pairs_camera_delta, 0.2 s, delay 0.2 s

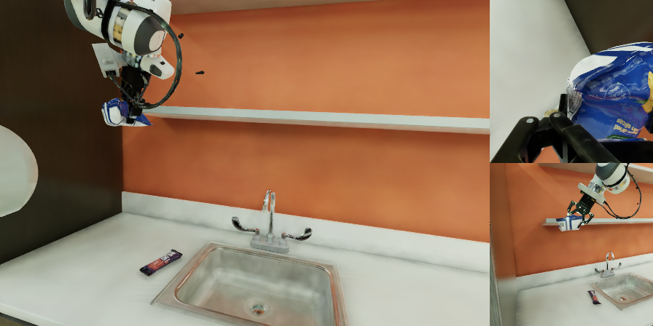R -361 -148 738, -45 72 52, -51 -69 51, 69. Camera 454, 5 -99 -15

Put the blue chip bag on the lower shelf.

position x=+37 y=-99 z=-13 rotation rx=+0.2 ry=+1.9 rz=-0.9 grip=+1
